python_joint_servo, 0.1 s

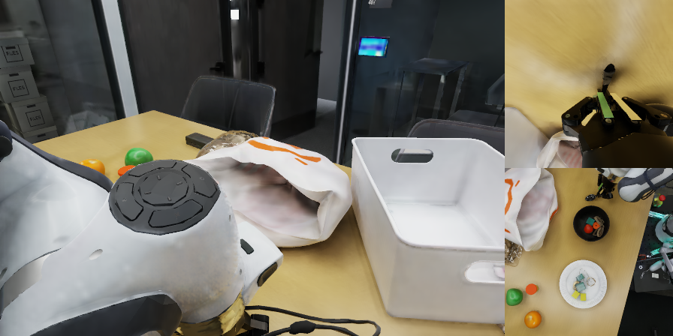R joints 10 -20 -44 -165 5 165 -57, 367 -177 15, 32 10 -94, -30 95 0, 9. Camera 109 -335 447, 82 34 -45, 37 -93 -3
arm.servo_j([0.176, -0.341, -0.774, -2.883, 0.092, 2.884, -0.995])
arm.gripper.move(0.009)

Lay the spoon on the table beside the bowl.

arm.servo_j([0.173, -0.346, -0.771, -2.883, 0.091, 2.880, -0.993])
arm.gripper.move(0.003)
